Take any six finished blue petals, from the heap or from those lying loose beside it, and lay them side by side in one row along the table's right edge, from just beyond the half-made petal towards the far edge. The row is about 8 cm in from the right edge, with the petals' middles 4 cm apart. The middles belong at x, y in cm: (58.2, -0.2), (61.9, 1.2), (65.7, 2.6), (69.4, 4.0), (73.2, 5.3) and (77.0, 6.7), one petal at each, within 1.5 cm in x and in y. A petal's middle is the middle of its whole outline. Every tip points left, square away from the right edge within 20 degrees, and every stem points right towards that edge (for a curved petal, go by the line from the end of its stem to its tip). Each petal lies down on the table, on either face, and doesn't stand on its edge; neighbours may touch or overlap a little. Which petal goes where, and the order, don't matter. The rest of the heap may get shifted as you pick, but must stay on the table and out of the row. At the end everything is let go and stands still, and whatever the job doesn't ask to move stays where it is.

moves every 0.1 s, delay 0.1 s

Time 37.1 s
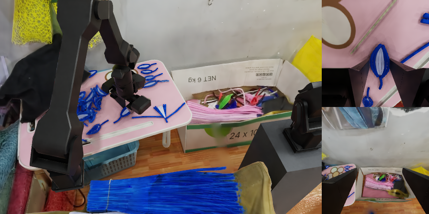C549 R567557427485564575598500520086 L467674401499600500578500438034

L500501499500501500485
L500501499500500500485
L500500499500500500485
L501489501
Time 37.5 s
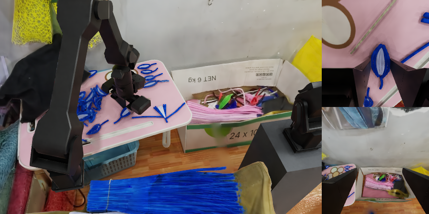C549 R567557427485564575598500520086 L467674401499600500578500438031

L500480499
L500474500
L499474499
L500484500
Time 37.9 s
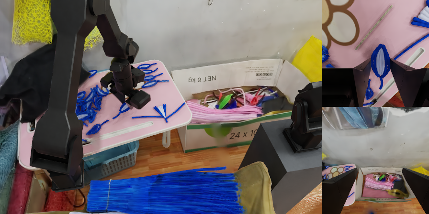C549 R567557427485564575598500520086 L467664401499600500578500438031

L500495499
hold
hold
hold
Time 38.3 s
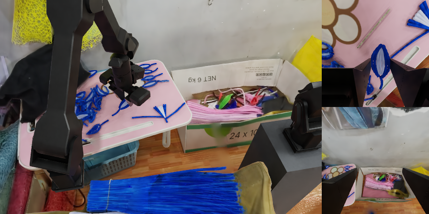C549 R567557427485564575598500520086 L467663401499600500578500438031

hold
L501498502500494500490
L503496504500489499490
L508491509500475499490
L511488512500465499490
L515489515501454499490
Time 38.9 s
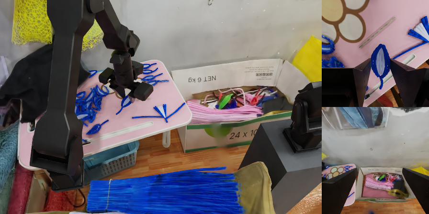C549 R567557427485564575598500520086 L469661404500600500591500458031

L516492518501448499490
L517496518500445499490
L517498518500446499490
L517500519501446499490
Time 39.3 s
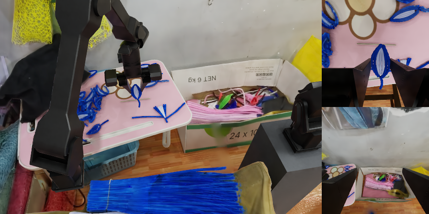C549 R567557427485564575598500520086 L476658411500600500593500537031

L517499519501446499490
L517499518500446498490
L517499518500446498490
L518502518500446499490
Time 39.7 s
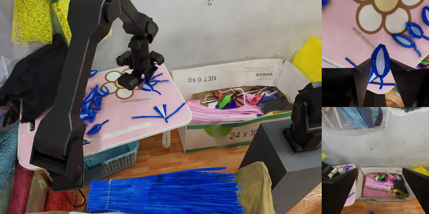C549 R567557427485564575598500520086 L482658417500600500550500586031

L517506518500446499490
L515514516501455499490
L512520514501463499490
L507524509500477499490
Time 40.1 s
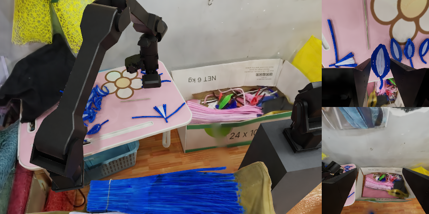C549 R567557427485564575598500520086 L489664424500600501479499598031

L504524505500488500490
L502518502500496500490
L501511501
L501505501500500500514
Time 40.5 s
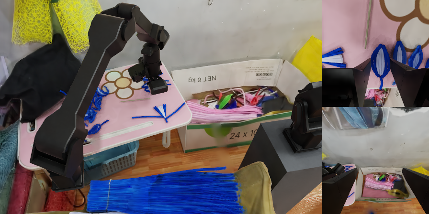C549 R567557427485564575598500520086 L490671425500600500468500595031

L500502500500500500512
L500500500501500500509
hold
hold
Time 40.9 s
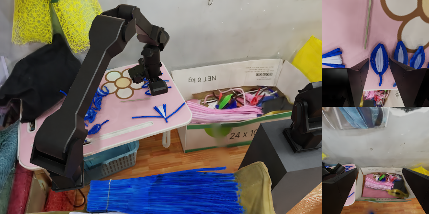C549 R567557427485564575598500520086 L490672425500600501468499595040

hold
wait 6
L501495499
L500488500
L495476495500498500500
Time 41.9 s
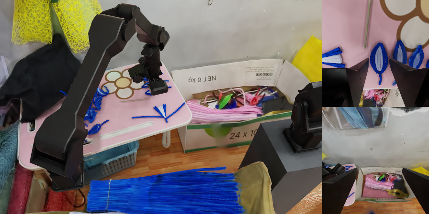C549 R567557427485564575598500520086 L490670425500600501468499595040

L488468490500496500500
L475473477499492500489
L465482468500489500489
L454494458500485500484
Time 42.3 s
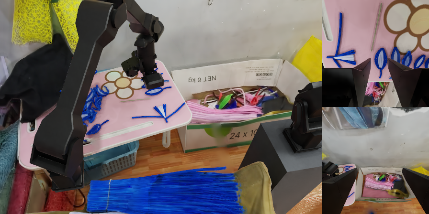C549 R567557427485564575598500520086 L482659417499600500459500591026

L450500454500483500490
L448505453500482500500
L448509452500482500505
L453510456500484500500
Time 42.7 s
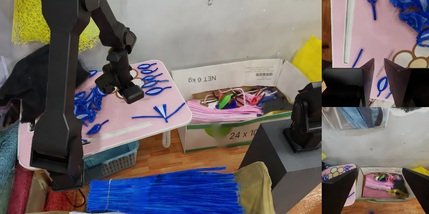C549 R567557427485564575598500520086 L462660398499600500438499579015

L458511461500486500500
L472508474500491500500
L482506484500494500500
L493502494
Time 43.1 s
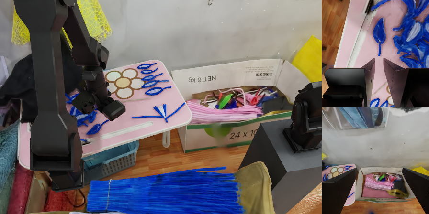C549 R567557427485564575598500520086 L449663386499600500427499568015

L498500498
L500499502
hold
hold
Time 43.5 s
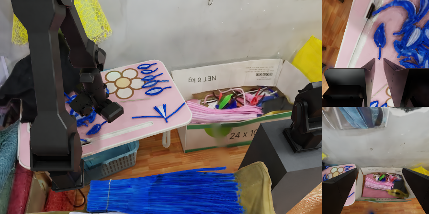C549 R567557427485564575598500520086 L449663386499600500427499568015

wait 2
L500505501500502500500
L499509501
L499519501500502500500
L499526502500502500500
L500522501
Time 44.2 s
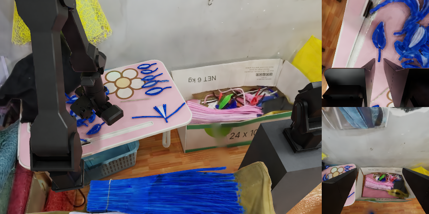C549 R567557427485564575598500520086 L448670386499600500428499570015

L500515501
L500507500500500500485
L500502501500500500485
hold
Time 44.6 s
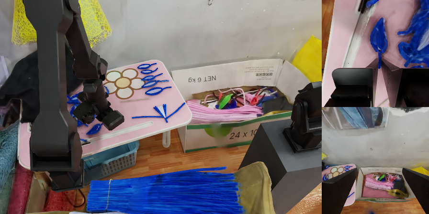C549 R567557427485564575598500520086 L448674387499600500429499570004

hold
hold
L500490500
L499479500
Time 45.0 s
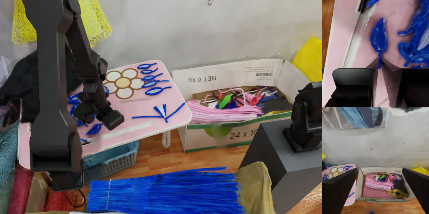C549 R567557427485564575598500520086 L448672387499600501429499570004

L500474499
L500474498
L500485499
L500495501
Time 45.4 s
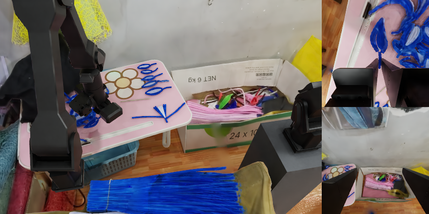C549 R567557427485564575598500520086 L448664387499600500429499570004

hold
hold
L507498503500501500497
L513496507500503500497
L528491517501506500497
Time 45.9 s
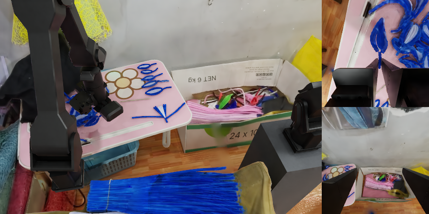C549 R567557427485564575598500520086 L450663388499600501430499571004

L539487524501508500497
L552488531500510499497
L557492534500511499497
L561495536500512500497
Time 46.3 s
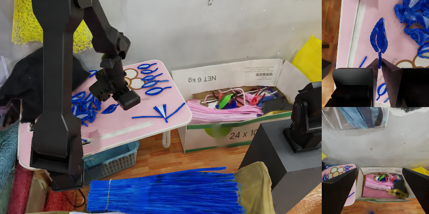C549 R567557427485564575598500520086 L466659398499600501439499579004

L561498535500512500497
L560502535500512500497
L559506534500512500497
L550515529500510500497
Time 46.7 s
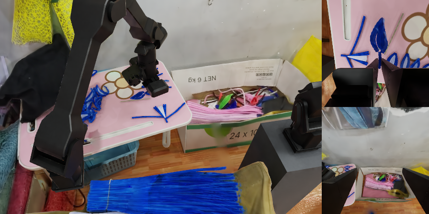C549 R567557427485564575598500520086 L490659412499600501453499589004

L542523524500508500497
L525528515500505500497
L514527508
L505520503
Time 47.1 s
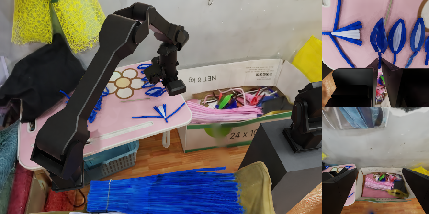C549 R567557427485564575598500520086 L505670421500600501463499593004

L502513502
L500506501500501500514
L501502500500501500514
L501500500500500500512
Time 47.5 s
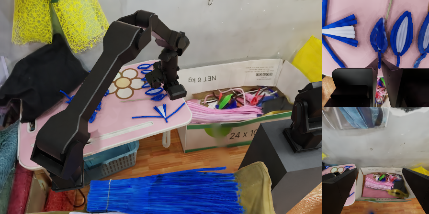C549 R567557427485564575598500520086 L505673421500600501463499593020

hold
hold
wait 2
L500492500
L500484500
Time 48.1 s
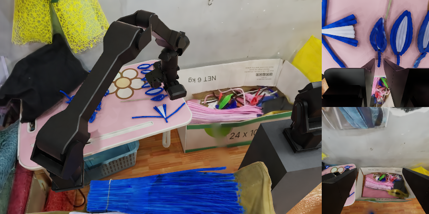C549 R567557427485564575598500520086 L505673421500600501463499593015

L500464497500500500517
L501448493500500500517
L504440488500500500540
L506440484500500500537
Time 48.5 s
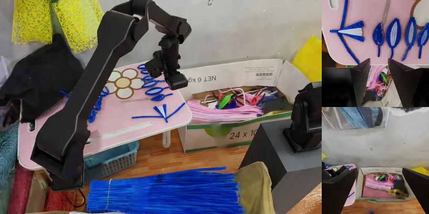C549 R567557427485564575598500520086 L506657420500600501463499593041

L504457487500500500539
L502473491500500500518
L501490495500500500506
L501497498
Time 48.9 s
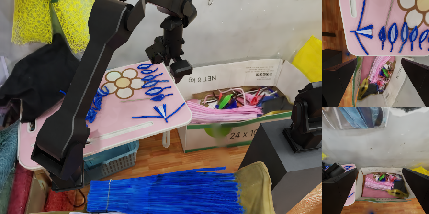C549 R567557427485564575598500520086 L507641415499600501463499593087

hold
hold
hold
hold
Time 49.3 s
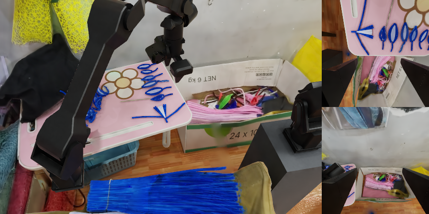C549 R567557427485564575598500520086 L508641415499600501464499593086

hold
hold
hold
hold
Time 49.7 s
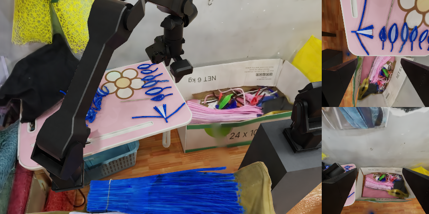C549 R567557427485564575598500520086 L508641415499600501463499593086

hold
hold
hold
hold
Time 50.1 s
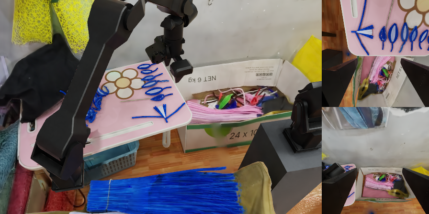C549 R567557427485564575598500520086 L508641415499600501463499593086

hold
hold
hold
hold
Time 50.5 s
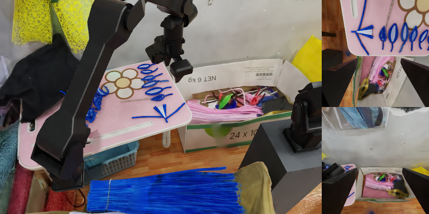C549 R567557427485564575598500520086 L508641415499600501463499593086

done
